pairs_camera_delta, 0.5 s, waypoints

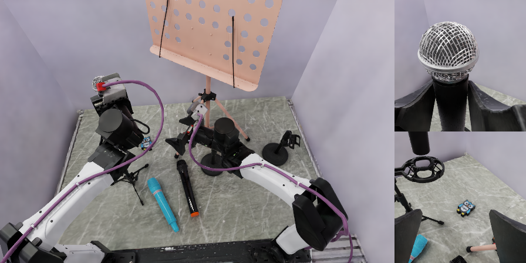R -74 -5 767, -89 -37 28, 46 -73 50, 87. L -267 -100 669, -54 -75 39, 84 -42 35, 38. Camera 924, -2 -57 -82

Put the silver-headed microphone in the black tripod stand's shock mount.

R: position x=+0 y=+0 z=+0 | L: position x=+2 y=+17 z=+23 rotation rx=-1.2 ry=-0.1 rz=-0.1 grip=-38
